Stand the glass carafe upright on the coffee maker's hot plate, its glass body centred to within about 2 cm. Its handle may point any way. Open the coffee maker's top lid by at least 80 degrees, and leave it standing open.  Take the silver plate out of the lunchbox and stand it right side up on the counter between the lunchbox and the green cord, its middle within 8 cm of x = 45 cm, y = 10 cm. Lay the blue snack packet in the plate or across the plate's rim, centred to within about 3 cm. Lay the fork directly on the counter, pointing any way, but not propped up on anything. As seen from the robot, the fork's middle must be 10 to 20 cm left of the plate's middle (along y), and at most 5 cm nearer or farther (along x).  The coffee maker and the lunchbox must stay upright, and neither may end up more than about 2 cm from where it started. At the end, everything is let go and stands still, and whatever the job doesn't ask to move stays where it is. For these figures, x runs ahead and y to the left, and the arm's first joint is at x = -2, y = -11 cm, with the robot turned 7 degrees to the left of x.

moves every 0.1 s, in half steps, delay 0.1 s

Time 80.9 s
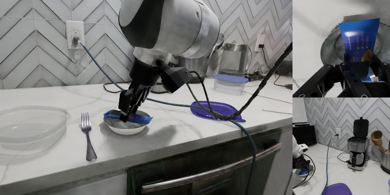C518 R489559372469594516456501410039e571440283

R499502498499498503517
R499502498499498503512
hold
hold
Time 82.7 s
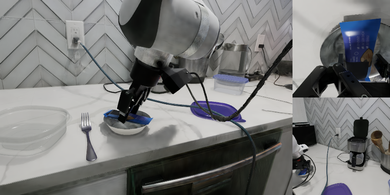C518 R489559371467593515457500410056e571440283

R536402483500500500511
R547384477499500498524
R553376477499502498515
R548394479498502496520
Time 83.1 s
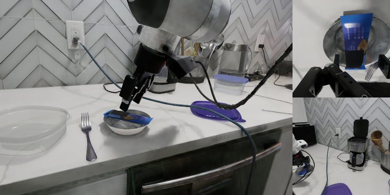C518 R491549370466593515458500409071e577440276

R542416482500504496512
R532450489499504494505
R524474495498504492500
R519490498497504493500
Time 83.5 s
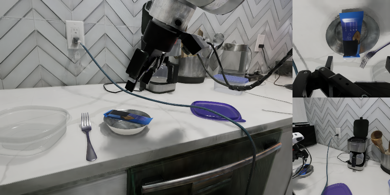C518 R495537368464592516459500409087e584442267

R518496500497504493500
R518496500497504493500
R516496501497504493500
R512494503499504494500
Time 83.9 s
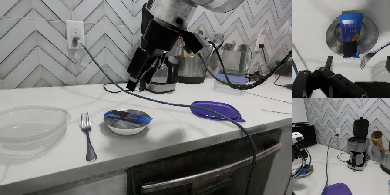C518 R496537367465593515458499409087e585442266

R507492501
R502492499
R499494498
R496498497
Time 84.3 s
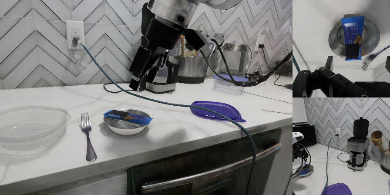C518 R497536368467593515457500410087e585442265

hold
hold
hold
hold
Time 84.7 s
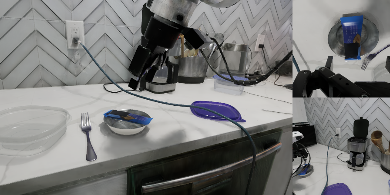C518 R497536367468593516457500410087e585442265

hold
hold
hold
hold
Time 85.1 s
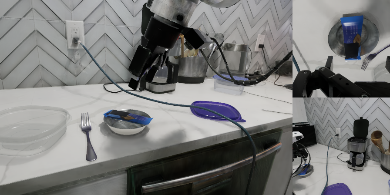C518 R497536368468593516457500410087e585442265

hold
hold
hold
hold
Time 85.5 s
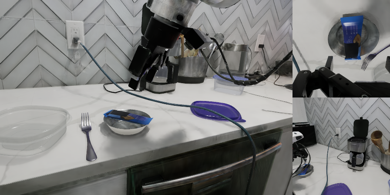C518 R497536368468593516457500410087e585442265

hold
hold
hold
hold
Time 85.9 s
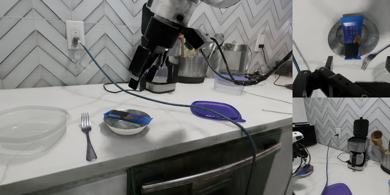C518 R497536368468593516457500410087e585442265

done
